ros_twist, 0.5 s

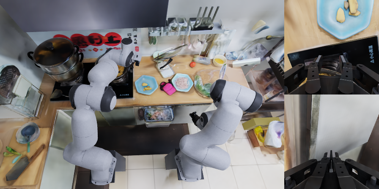R 352 -425 270, 68 17 -71, -69 -17 -70, 2. L 685 87 535, 9 -1 -100, -97 23 -9, 37. Camera -85 6 1531, 47 0 -88, -3 -100 -2

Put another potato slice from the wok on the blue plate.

right_twist: {linear: {x: 0.000, y: 0.000, z: 0.000}, angular: {x: 0.00, y: 0.00, z: 0.00}}
right_gripper: {position: 0.000}
left_twist: {linear: {x: 0.144, y: 0.207, z: -0.050}, angular: {x: 0.03, y: -0.17, z: -0.33}}
left_gripper: {position: 0.047}
